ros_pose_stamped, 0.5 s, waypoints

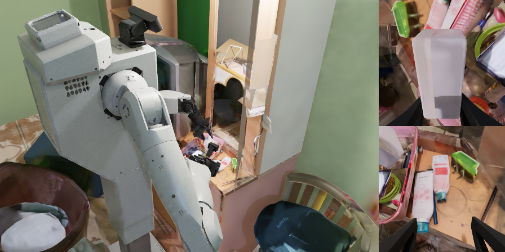R 380 -122 100, 73 31 -61, 34 -94 -8, 60. L 486 40 116, 31 -40 -86, -66 57 -49, 37. Camera -426 -1042 1155, 49 67 -56, 81 -59 0
right_pose: {position: {x: 0.3795, y: -0.1221, z: 0.0996}, orientation: {x: -0.887, y: -0.138, z: -0.427, w: 0.110}}
right_gripper: {position: 0.0597}
left_pose: {position: {x: 0.4862, y: 0.0398, z: 0.1160}, orientation: {x: -0.389, y: 0.884, z: -0.252, w: 0.064}}
left_gripper: {position: 0.0373}

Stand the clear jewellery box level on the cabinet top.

right_pose: {position: {x: 0.3605, y: -0.0870, z: 0.1209}, orientation: {x: -0.866, y: -0.061, z: -0.439, w: 0.233}}
left_pose: {position: {x: 0.4529, y: 0.0022, z: 0.1169}, orientation: {x: -0.221, y: 0.859, z: -0.450, w: 0.105}}
left_gripper: {position: 0.0299}
